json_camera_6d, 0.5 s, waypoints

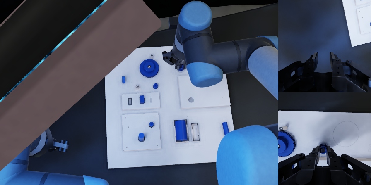R 132 -87 1105, 0 33 95, 100 -6 2, 14. L -220 127 867, 2 23 97, 98 18 -6, 27. Camera 1058, 0 -33 -94
{"right": {"position": [0.132, -0.087, 1.105], "rotation": [-0.065, -0.944, 0.325, 0.998, -0.060, 0.023], "gripper": 0.014}, "left": {"position": [-0.220, 0.127, 0.867], "rotation": [0.185, -0.956, 0.227, 0.983, 0.176, -0.059], "gripper": 0.027}}

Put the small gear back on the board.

{"right": {"position": [0.131, -0.091, 1.093], "rotation": [-0.060, -0.944, 0.325, 0.998, -0.056, 0.022], "gripper": 0.031}, "left": {"position": [-0.220, 0.127, 0.867], "rotation": [0.186, -0.956, 0.229, 0.982, 0.177, -0.059], "gripper": 0.027}}
